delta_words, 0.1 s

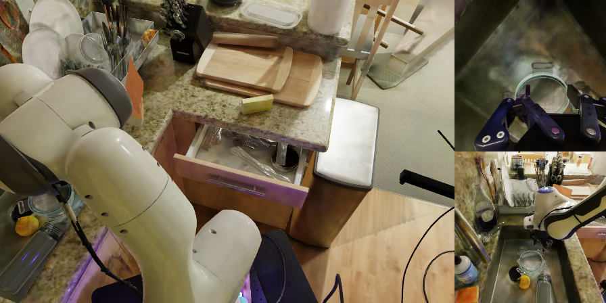R -528 874 566, -1 100 -1, 49 -1 -87, 64. Camera 1003, 1 80 61, 100 -1 0

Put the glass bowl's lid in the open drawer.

R right 3 down 5 away 3 tipaway 1 ccw 1 close 1
